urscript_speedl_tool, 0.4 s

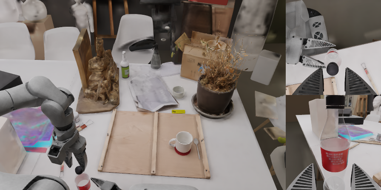R -246 980 522, -82 34 46, 49 0 87, 85. L -260 821 534, 0 100 1, -96 -1 26, 50. Camera 1082, 0 65 76, 100 0 0

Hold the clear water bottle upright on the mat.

speedl(in_tool([0.002, 0.001, 0.043, 0.00, 0.00, 0.00]), a=5) # right
rq_move(171) # right
speedl(in_tool([0.002, -0.003, 0.030, 0.01, 0.01, 0.00]), a=5) # left
rq_move(147) # left
